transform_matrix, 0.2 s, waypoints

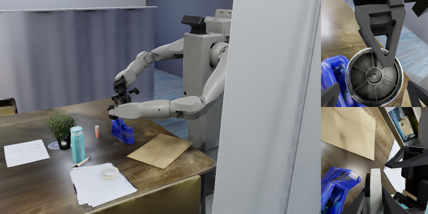R 493 -193 215, 19 84 -50, 57 32 75, 21. L 535 -162 208, -66 -68 -32, -75 56 35, 88. Base. Head 0 58. Camera 1379 1458 895, -53 -77 -34, -82 57 0
right matrix: -0.796 0.575 0.189 0.493 0.431 0.319 0.844 -0.193 0.425 0.753 -0.502 0.215; gripper: 0.021
left matrix: 0.058 -0.750 -0.659 0.535 -0.468 0.563 -0.682 -0.162 0.882 0.348 -0.318 0.208; gripper: 0.088
base: 0.000 0.000 0.000
head: 0.000 1.018

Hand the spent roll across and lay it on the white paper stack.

right matrix: -0.795 0.576 0.188 0.493 0.431 0.319 0.844 -0.193 0.426 0.752 -0.502 0.215; gripper: 0.007
left matrix: 0.051 -0.753 -0.656 0.535 -0.463 0.564 -0.684 -0.163 0.885 0.339 -0.320 0.208
base: 0.000 0.000 0.001
head: 0.000 1.019
